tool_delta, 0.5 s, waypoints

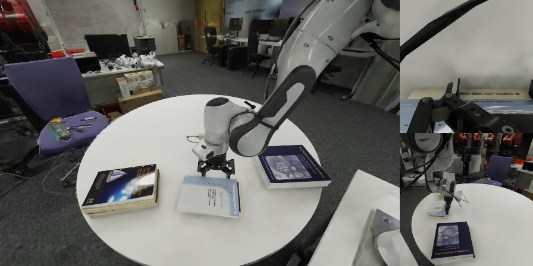R 49 552 419, 1 100 -7, 99 -2 -12, 87. Camera 562, -2 60 80, 100 3 0

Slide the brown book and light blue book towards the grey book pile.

R474501500502501503501
